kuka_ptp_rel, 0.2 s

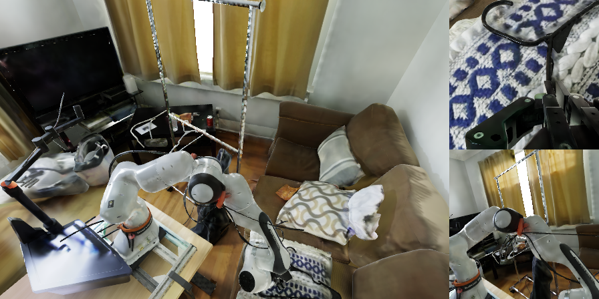R joints -50 64 -24 -98 117 136 51, 249 -622 161, 57 -30 -76, -54 -84 -8, 6. Camera -196 -585 1303, 62 40 -68, 54 -84 0

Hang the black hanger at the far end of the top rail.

PTP_REL {A1 0.72, A2 -3.86, A3 -0.67, A4 -2.96, A5 -1.87, A6 0.35, A7 1.07}
GRIP(0.3)
